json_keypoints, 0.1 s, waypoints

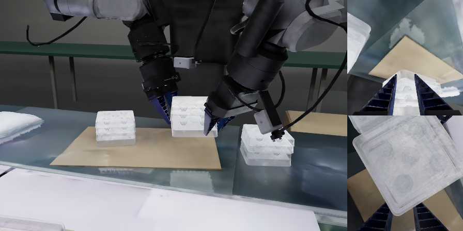R 272 -28 86, 14 43 -89, 95 -30 0, 34. L 331 80 87, -29 -36 -89, 78 -62 0, 36. Camera 942 138 318, -92 -23 -31, -24 97 1
{"right": {"points": [255.1, -80.1, 193.2, 246.0, -20.0, 86.2, 297.9, -36.6, 86.3]}, "left": {"points": [365.7, 123.6, 193.1, 353.2, 63.0, 86.6, 309.5, 97.5, 86.6]}}

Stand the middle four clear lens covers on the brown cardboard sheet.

{"right": {"points": [263.8, -114.0, 168.2, 256.2, -54.2, 61.4, 304.6, -70.3, 61.1]}, "left": {"points": [376.4, 84.7, 167.8, 360.8, 25.7, 61.4, 321.4, 57.1, 61.7]}}
